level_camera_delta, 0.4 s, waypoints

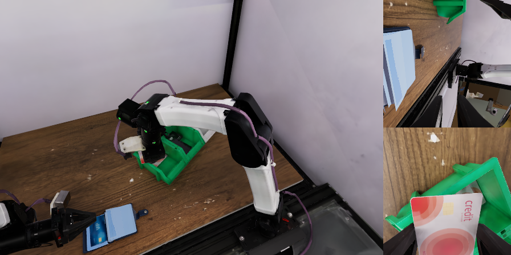R -142 579 433, -18 97 17, -36 -23 90, 53. L -285 604 225, 87 27 41, 23 -96 13, 12. Camera 707, 0 72 70, 100 0 0

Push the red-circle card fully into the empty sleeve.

R485505471486560500498 L500500500500500500499
